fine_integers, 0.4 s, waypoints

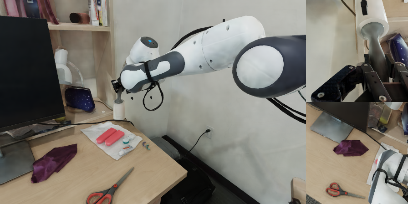R 915 -225 197, 62 -15 -77, 25 97 2, 29. Camera 326 320 527, 51 -74 -44, -80 -59 7
91483,-22473,19710,3192,24282,-870,2883

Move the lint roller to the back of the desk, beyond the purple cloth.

92043,-21364,18378,2785,24197,-983,4
